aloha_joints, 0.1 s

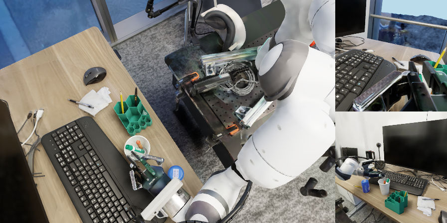R joints 41 70 -13 -78 -68 89 -45, 648 76 142, 30 -96 0, -94 -29 16, 18. Camera 607 241 863, -17 -32 -93, -88 48 0
[0.712, 1.219, -0.232, -1.356, -1.183, 1.558, -0.786, 0.20]

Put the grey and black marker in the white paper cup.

[0.698, 1.210, -0.213, -1.354, -1.152, 1.567, -0.767, 0.28]
